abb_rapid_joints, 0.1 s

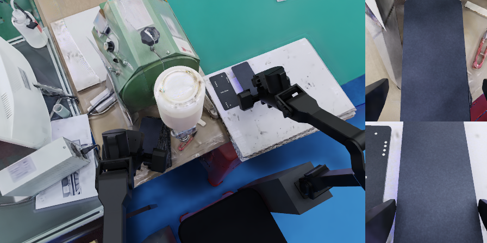R joints 4 86 50 -14 5 5, 387 -300 89, 64 -5 -77, -6 -100 1, 68. L joints -19 87 73 -45 13 13, 346 150 163, 39 -37 -84, -60 -79 7, 81. Camera 142 110 955, 27 -13 -95, -44 -90 0
T_ROB_R: MoveAbsJ [3.7,86.4,49.6,-13.9,5.3,5.2], vmax, fine, tool0;
T_ROB_R: g_MoveTo 68.1;
T_ROB_L: MoveAbsJ [-19.0,87.3,72.5,-44.7,12.8,13.5], vmax, fine, tool0;
T_ROB_L: g_MoveTo 80.5;

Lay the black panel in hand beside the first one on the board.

T_ROB_R: MoveAbsJ [3.5,88.0,46.9,-9.6,5.0,5.2], vmax, fine, tool0;
T_ROB_R: g_MoveTo 61.9;
T_ROB_L: MoveAbsJ [-19.5,87.5,68.7,-40.3,12.1,12.5], vmax, fine, tool0;
T_ROB_L: g_MoveTo 80.0;
